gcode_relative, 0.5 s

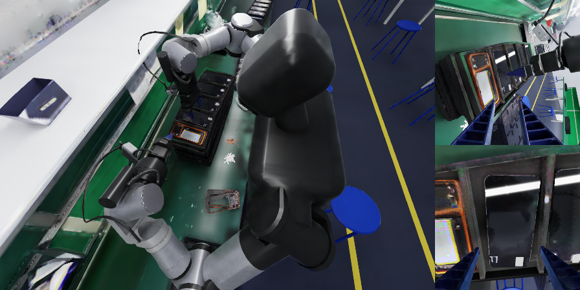R 356 -231 279, -1 -5 -100, -13 -99 5, 78. L 375 -1 372, 19 -90 -39, -29 -43 86, 33. Camera 127 285 884, 12 -50 -86, -97 -23 0

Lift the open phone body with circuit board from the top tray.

T1 G91 G1 X-0.8 Y-2.5 Z-27.2 A-3.2 B0.2 C-2.2 S78.0
T2 G91 G1 X0.0 Y0.0 Z0.0 A0.0 B0.0 C0.0 S31.8
